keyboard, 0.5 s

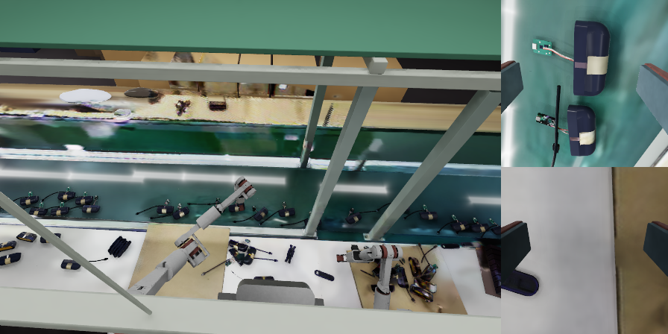R 459 1219 461, 1 96 27, 100 0 -4, 78. L -63 1222 791, -6 96 27, 21 28 -94, 78. Camera 1289, 0 76 65, 100 0 0

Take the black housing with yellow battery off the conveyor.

L> a31 f75 w4 e1
